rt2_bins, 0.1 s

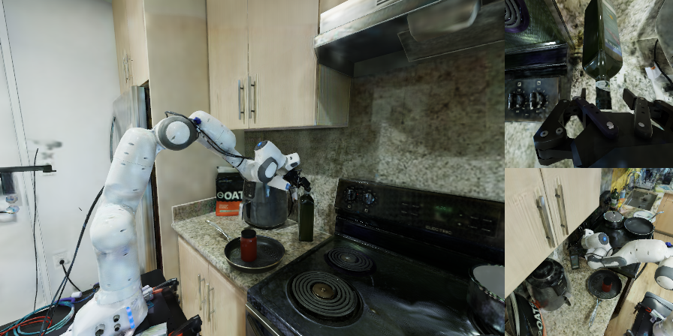R 797 -98 281, 74 -11 -66, 14 99 -1, 70. Camera -36 -738 541, 61 78 -15, 79 -62 -1

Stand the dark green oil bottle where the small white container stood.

0 124 129 130 128 128 128 51
